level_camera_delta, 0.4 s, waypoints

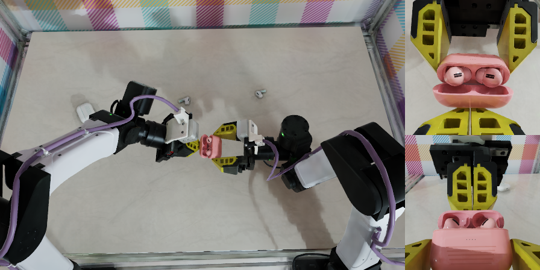R 31 706 295, -100 7 5, 5 0 100, 60. L -20 706 299, 85 53 -4, -3 -2 -100, 0. Camera 812, -1 91 42, 100 1 0

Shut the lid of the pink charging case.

R500500500499500500459 L503495499501501498500
